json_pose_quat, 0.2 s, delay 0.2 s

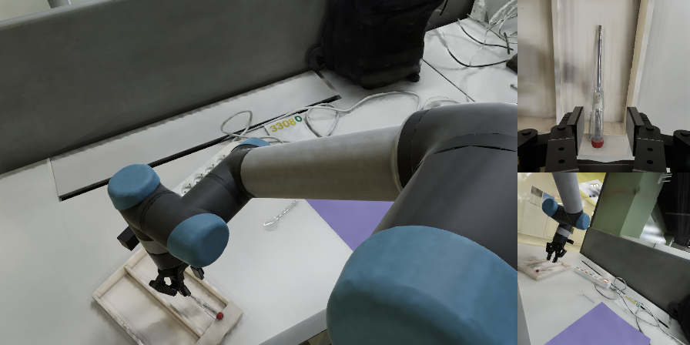R 406 320 101, -20 -10 -97, 47 -88 -1, 34. Camera 77 339 853, 54 -28 -80, -47 -88 0
{"arm": {"position": [0.406, 0.320, 0.101], "rotation": [0.024, 0.964, 0.239, -0.110], "gripper": 0.034}}

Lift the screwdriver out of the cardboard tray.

{"arm": {"position": [0.398, 0.325, 0.097], "rotation": [0.031, 0.963, 0.242, -0.114]}}
